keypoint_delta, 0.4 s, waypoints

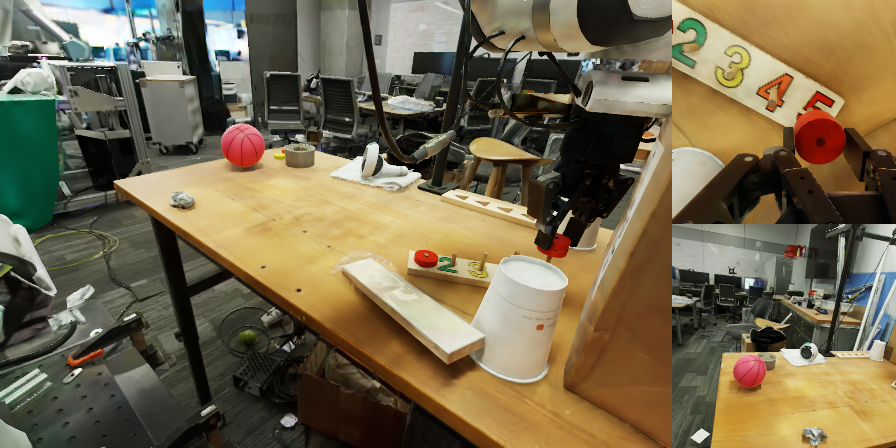R 308 207 391, -2 100 3, 97 1 25, 36. Camera 291, 2 45 89, 100 -4 0

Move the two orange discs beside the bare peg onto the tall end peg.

R500504499521500504480499494
